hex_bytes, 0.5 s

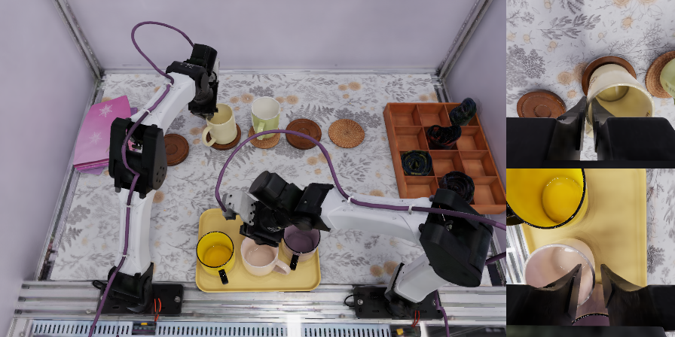R -5 873 329, -58 81 6, 11 1 99, 29. L -148 863 693, 5 89 45, 99 0 -11, 7. Camera 954, -2 86 51, 100 2 0

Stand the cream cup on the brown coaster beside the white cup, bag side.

7FE7F1804801819800FFF7F87EE7FE80A7FF7ECA82
